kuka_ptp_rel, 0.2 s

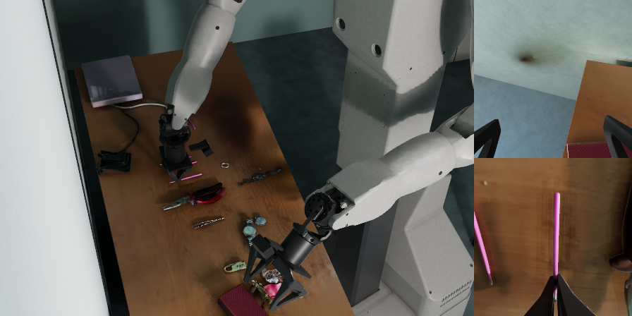R joints -24 -40 66 63 76 35 35, 451 -319 26, 1 -1 -100, 23 97 0, 3. L joints -6 8 -1 -97 0 40 0, 591 269 282, 77 5 -63, -3 -99 -12, 89. Torso joints -38. Base. Camera 1136 972 1544, -40 -58 -70, -82 57 0

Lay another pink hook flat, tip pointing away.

R: PTP_REL {A1 0.00, A2 0.55, A3 0.35, A4 -1.18, A5 0.58, A6 0.00, A7 -0.89}
R: GRIP(0.0)
